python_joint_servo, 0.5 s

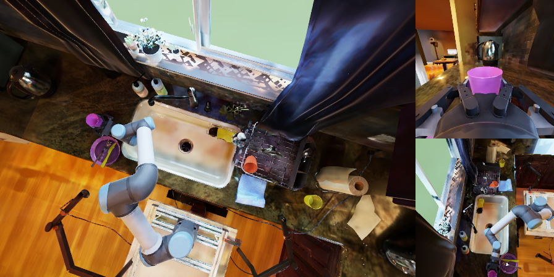R joints -143 -38 73 -30 -315 -183, 473 740 54, 14 99 -6, 99 -14 0, 69. Camera 396 -20 1271, 15 5 -99, 30 -95 0
arm.servo_j([-2.498, -0.660, 1.268, -0.521, -5.498, -3.202])
arm.gripper.move(0.069)

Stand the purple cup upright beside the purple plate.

arm.servo_j([-2.501, -0.662, 1.275, -0.519, -5.501, -3.208])
arm.gripper.move(0.085)
